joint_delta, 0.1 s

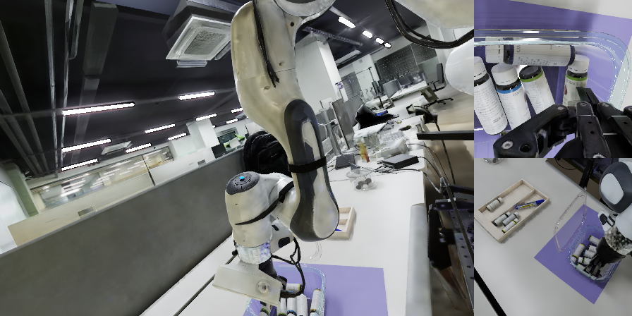R joints 36 32 -20 -132 -47 181 142, 530 181 41, 34 -6 -94, 91 27 31, 0. Camera 138 466 434, 71 -70 -6, -67 -64 -38

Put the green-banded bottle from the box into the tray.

R534501468478490522520500
